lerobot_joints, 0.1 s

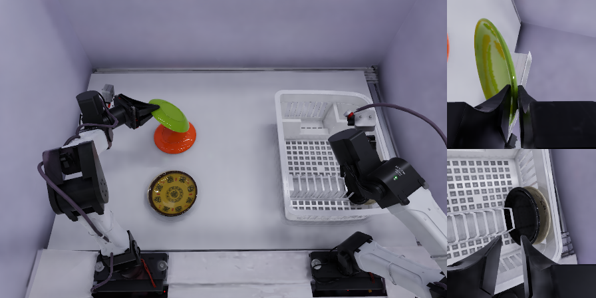R joints 33 51 61 -64 44 21, 210 -295 254, 73 -34 -59, -18 -93 32, 26. L joints 14 102 57 18 55 -71, 439 256 181, 69 -67 -27, 24 -14 96, 7. Camera -161 48 968, 50 -1 -87, -1 -100 0
{"right_j1.pos": 33.1, "right_j2.pos": 51.0, "right_j3.pos": 61.0, "right_j4.pos": -64.2, "right_j5.pos": 43.7, "right_j6.pos": 20.5, "right_grip.pos": 29, "left_j1.pos": 14.4, "left_j2.pos": 101.8, "left_j3.pos": 56.7, "left_j4.pos": 17.6, "left_j5.pos": 55.3, "left_j6.pos": -70.6, "left_grip.pos": 7}

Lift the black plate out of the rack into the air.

{"right_j1.pos": 20.9, "right_j2.pos": 50.4, "right_j3.pos": 58.6, "right_j4.pos": -63.4, "right_j5.pos": 37.0, "right_j6.pos": 10.9, "right_grip.pos": 27, "left_j1.pos": 16.1, "left_j2.pos": 105.2, "left_j3.pos": 50.7, "left_j4.pos": 36.8, "left_j5.pos": 58.0, "left_j6.pos": -74.6, "left_grip.pos": 0}
